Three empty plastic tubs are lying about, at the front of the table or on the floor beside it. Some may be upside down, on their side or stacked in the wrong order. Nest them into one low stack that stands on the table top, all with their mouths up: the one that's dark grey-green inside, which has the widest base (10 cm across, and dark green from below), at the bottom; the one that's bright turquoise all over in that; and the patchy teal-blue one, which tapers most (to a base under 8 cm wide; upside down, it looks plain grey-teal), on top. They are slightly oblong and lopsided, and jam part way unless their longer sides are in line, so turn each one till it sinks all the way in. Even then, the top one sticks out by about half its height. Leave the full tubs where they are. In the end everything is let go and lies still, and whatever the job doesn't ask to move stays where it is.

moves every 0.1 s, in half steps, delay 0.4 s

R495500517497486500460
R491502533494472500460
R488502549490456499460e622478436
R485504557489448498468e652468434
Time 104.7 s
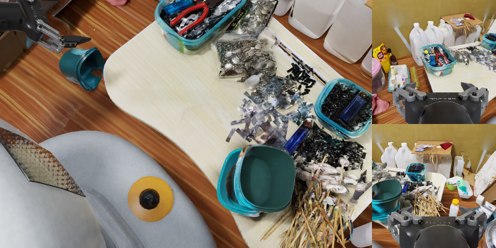C570 R559688250543559569584502445102e446648159 L453689372574558536543500410102e355657266

R485504560489444498480
R485504560487446499490
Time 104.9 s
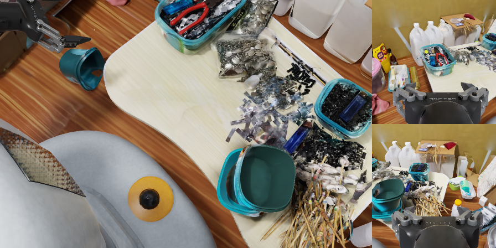C570 R558688252538559571587502451084e451647157 L453689372574558536543500410102e355657266

R488502560489446498500
R485502563490444499500e683444503
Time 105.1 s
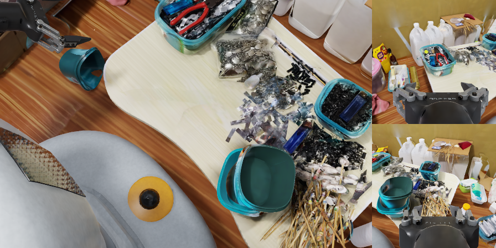C570 R557688257527562574594500466057e463645151 L453689372574558536543500410102e355657266

R488504560489446498500e689424520
R488506557486446498500
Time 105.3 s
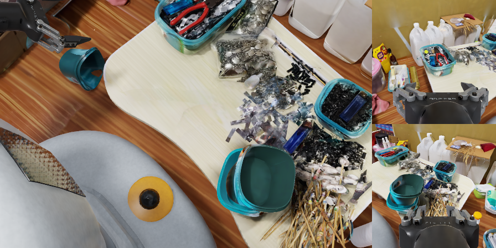C570 R555688265508566575600498491043e485641146 L453689372574558536543500410102e355657266

R488506557486446498500
R495504555487446496500
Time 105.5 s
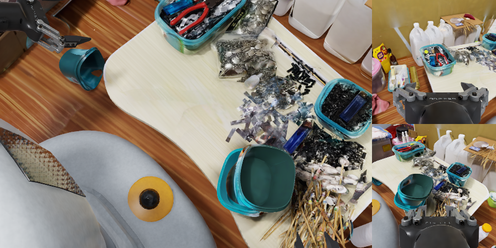C570 R553688270497568574600498506043e498638146 L453689372574558536543500410102e355657266

R494502560487442496500
R490494578490438496500e592598648
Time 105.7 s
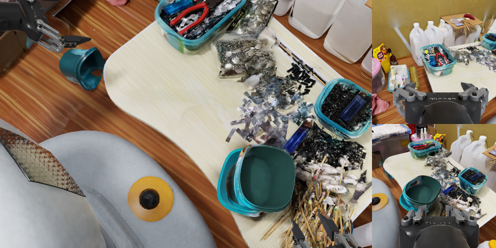C570 R551688277483570569597498526043e517630149 L453689372574558536543500410102e355657266

R489486591491434497500e597578672
R492484591491436497500e595538676
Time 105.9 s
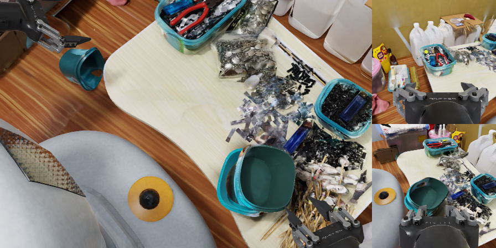C570 R550689281471573561591500542043e532625155 L453689372574558536543500410102e355657266

R497486585493444496500
R497494571490446496500
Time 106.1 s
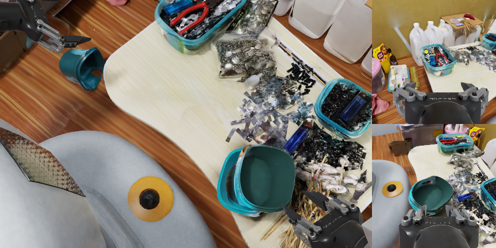C570 R548691285461576552582502558043e539631165 L453689372574558536543500410102e355657266

R498498555488452495500e583384634
R504502545488458495500
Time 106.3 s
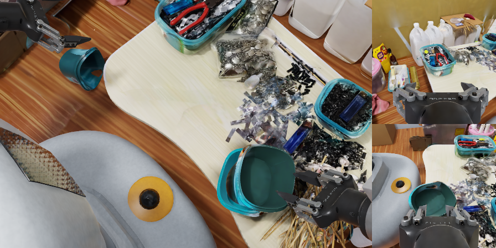C570 R546691293450578538565505575043e548638181 L453689372574558536543500410102e355657266

R510502531491470495500
R509502522493478496500e520436576
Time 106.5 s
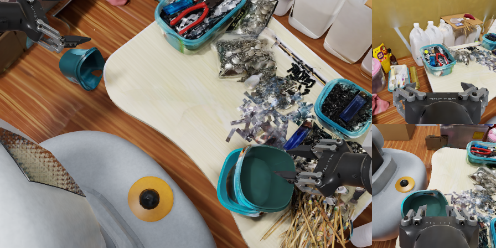C570 R544690301443578526549507587043e557634196 L453689372574558536543500410102e355657266

R507502510496490496500e510460539
R509502503
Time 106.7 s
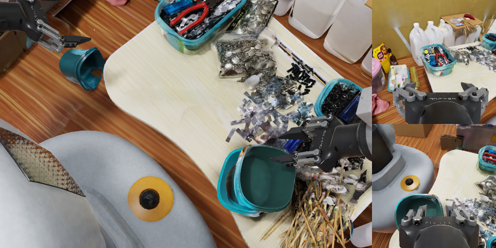C570 R543689307440579513533509594043e565624209 L453689372574558536543500410102e355657266

R503502497
hold
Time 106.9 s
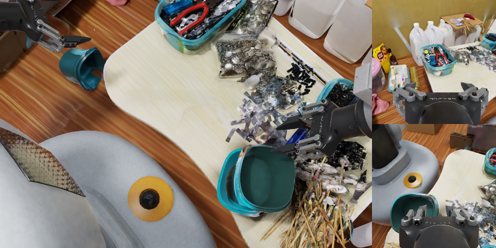C570 R543689310440580505523511597043e568617219 L453689372574558536543500410102e355657266

hold
hold
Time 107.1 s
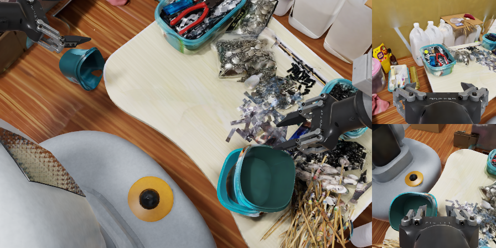C570 R543689311441581503521512597043e568614222 L453689372574558536543500410102e355657266

hold
hold
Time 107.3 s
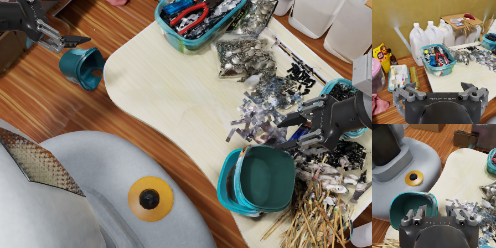C570 R543690311441581503521512597043e568614222 L453689372574558536543500410102e355657266

R496520496499498501500
R490540490
R484554488497496503500
R481554485497494503500e502494513
R486538492499498501481e505480513
R497524489499498499481
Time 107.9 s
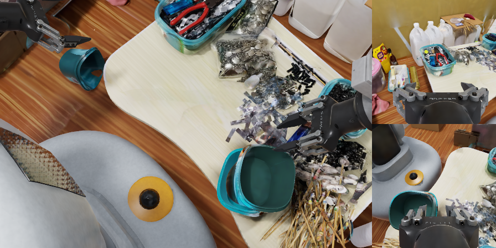C570 R543692311441581502521512597043e568614222 L453689372574558536543500410102e355657266

R500508497500498500463
R499502499500500500472
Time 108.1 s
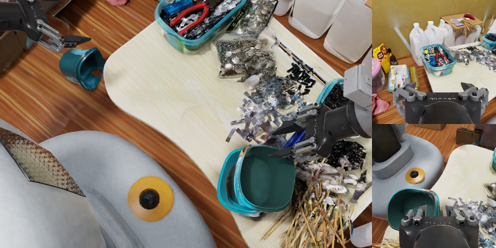C570 R541697310440580501519513597043e568615223 L453689372574558536543500410102e355657266

R497502500500500500485
hold
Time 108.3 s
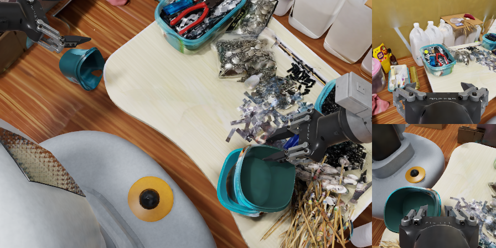C570 R540701309440580500519514597033e568614224 L453689372574558536543500410102e355657266

hold
hold
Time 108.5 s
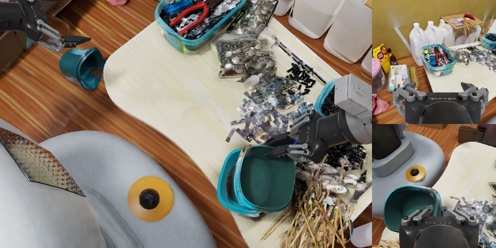C570 R540701308440580500518513597010e568614224 L453689372574558536543500410102e355657266

R500468500
R500436500
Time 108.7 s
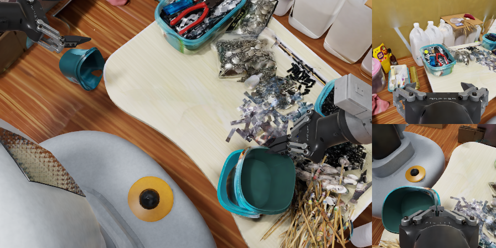C570 R540701309440580500519513597003e568614224 L453689372574558536543500410102e355657266

R496428510500518500497e508448474
R488438519499536499497e504448457
R483466509494544497497
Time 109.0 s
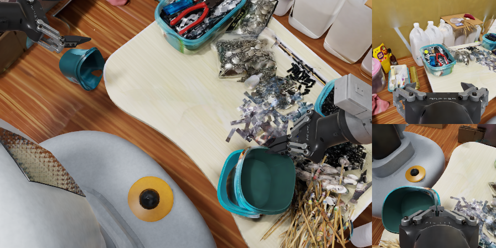C570 R540701308440580500518514597003e569613223 L453689372574558536543500410102e355657266

R475480512494550500497
R472492512494552500497
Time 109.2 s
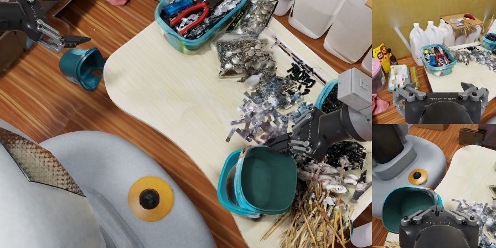C570 R539694309440580501521514597003e569610222 L453689372574558536543500410102e355657266

R472496515494552500497
R468502514494550500497
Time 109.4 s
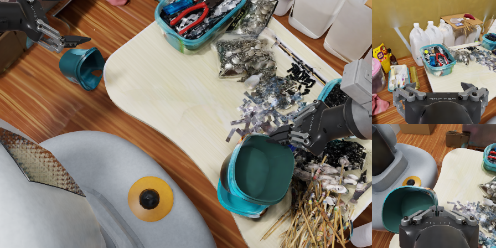C570 R538689311442581512541516590003e569605216 L453689372574558536543500410102e355657266

R468508514494550500497
R466512513494552500497
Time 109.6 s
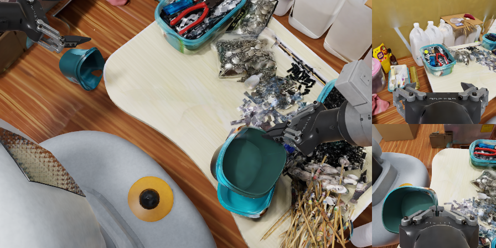C570 R536688313446581522559518579003e569605210 L453689372574558536543500410102e355657266

R466512513494552500497
R469516507493548499497
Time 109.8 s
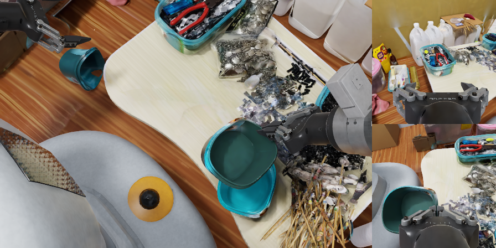C570 R535689314450582528570519569003e568606206 L453689372574558536543500410102e355657266

R475518507493548496497
R469518510493550499497e503502517
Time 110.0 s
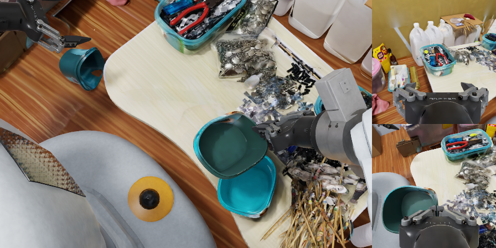C570 R532690316457583536583521552003e567607202 L453689372574558536543500410102e355657266

R462518511493550502497e507510531
R464524513493550499497
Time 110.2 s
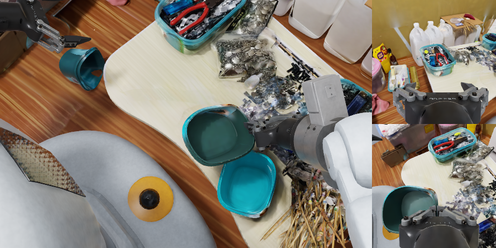C570 R529692318467583544593522529003e567603201 L453689372574558536543500410102e355657266

R462526514493550499497
R458532516494548503497
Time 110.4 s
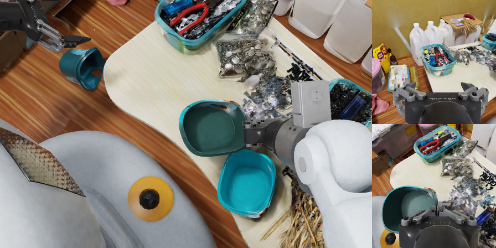C570 R528693319475585547597521514003e567602202 L453689372574558536543500410102e355657266

R462536520496550502497
R467538515494546500497
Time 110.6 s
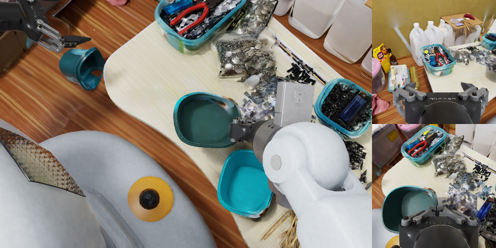C570 R526696320485586549598521493003e568603205 L453689372574558536543500410102e355657266

R464536515496538502497
R476528514497528503497
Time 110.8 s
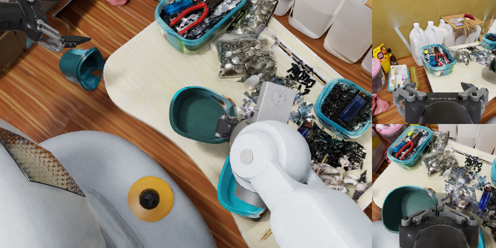C570 R522700322498588548593520469003e569609213 L453689372574558536543500410102e355657266

R482522511499520501497e488542533
R495508509500510500497e492526514
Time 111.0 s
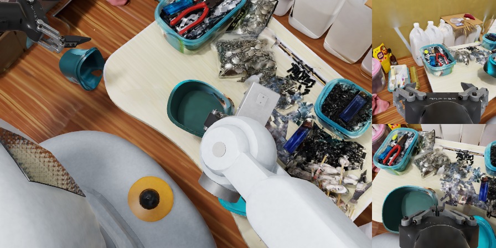C570 R521703323505589546588518455003e569612219 L453689372574558536543500410102e355657266

R492502506
R502496507
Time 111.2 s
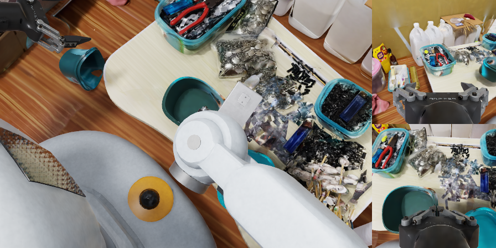C570 R517707324511590543580518443003e567619227 L453689372574558536543500410102e355657266

R500496506
R500496506
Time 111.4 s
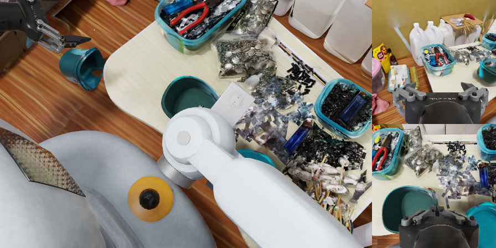C570 R517708324513590542578517439003e567621229 L453689372574558536543500410102e355657266

hold
hold
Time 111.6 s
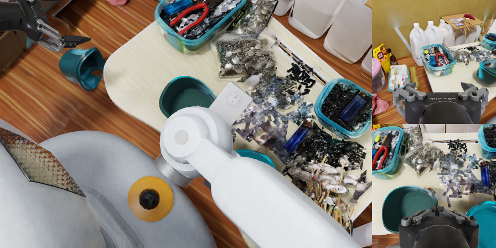C570 R516709324513590542577517439003e566622230 L453689372574558536543500410102e355657266

hold
hold
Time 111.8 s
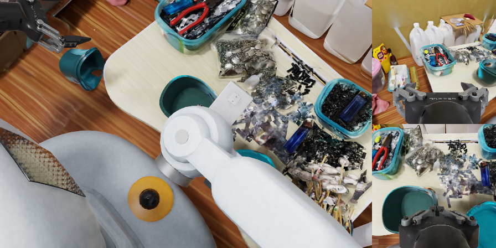C570 R516708325513590542577517439003e566622230 L453689372574558536543500410102e355657266

R500516497499504501497
R501534496496506504497
R500540494496506504497
R501536493496506502497
R498522493
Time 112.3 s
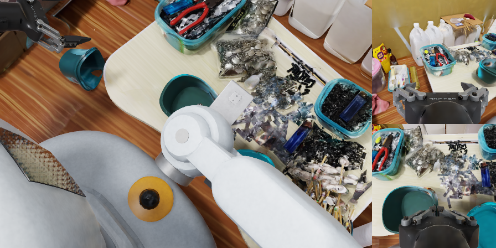C570 R516709325513590542577518438003e566623230 L453689372574558536543500410102e355657266

R498508496
hold
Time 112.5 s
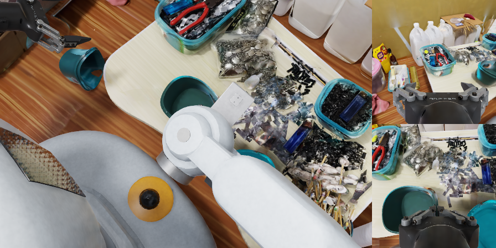C570 R516712325513590541575518437003e566624230 L453689372574558536543500410102e355657266

hold
hold
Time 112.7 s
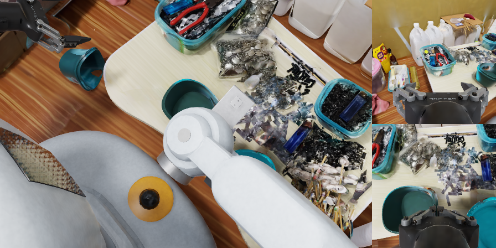C570 R516715325513591540574518435003e565625231 L453689372574558536543500410102e355657266

hold
R500508497
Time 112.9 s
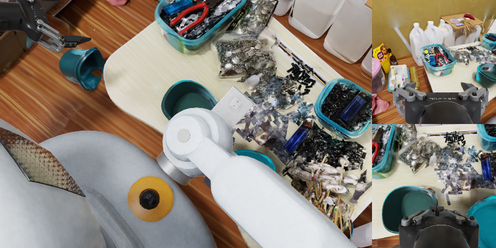C570 R516715324513591540574518435003e565625231 L453689372574558536543500410102e355657266

R500512497
R500514497499500501497
R500510497
R501512499
R500500500
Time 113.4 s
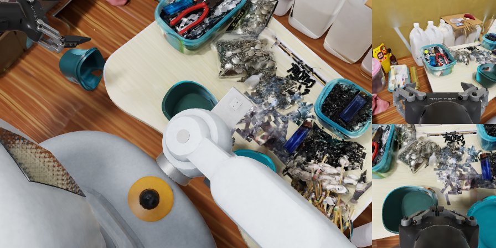C570 R516716324513591540574518435003e565626231 L453689372574558536543500410102e355657266

R500500500500500500497
hold
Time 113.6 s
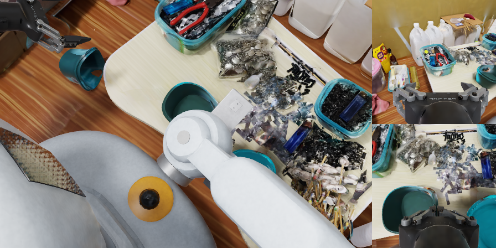C570 R516717324513591540574518435003e565626231 L453689372574558536543500410102e355657266

hold
R499500499500500500523
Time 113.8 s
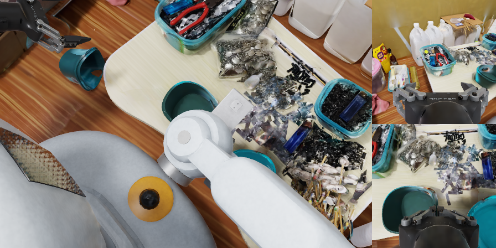C570 R516717325513591540574519435003e565626231 L453689372574558536543500410102e355657266

R500500497500500500523
R500498497500500500519
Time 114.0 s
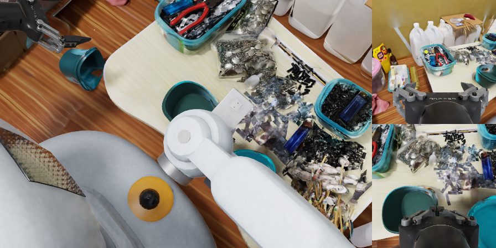C570 R517717325513591540574518435003e565626231 L453689372574558536543500410102e355657266

R500494497500500500506
R508466491
R516440485
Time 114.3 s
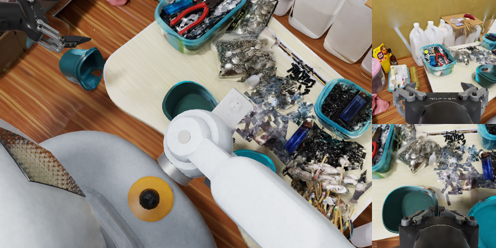C570 R517717325513591540574518435013e565626231 L453689372574558536543500410102e355657266

R541428491507496493500
R558434491512492487500
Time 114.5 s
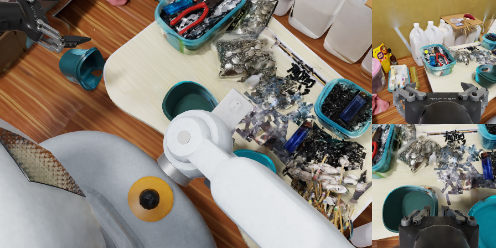C570 R516717325513591540574518435025e565626230 L453689372574558536543500410102e355657266

R577462476522488477517e500480394
R585490462529482469517e488492366
